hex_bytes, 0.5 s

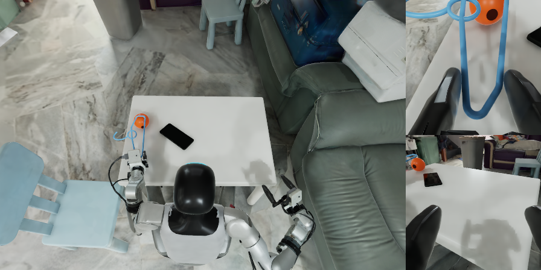R 301 891 292, -48 3 87, 88 1 48, 78. L -262 965 443, -17 42 89, 98 2 18, 41. Camera 1464, 2 87 49, 100 -2 0

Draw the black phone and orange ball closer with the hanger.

8008008008008008000007B77606F84C3725966FFF
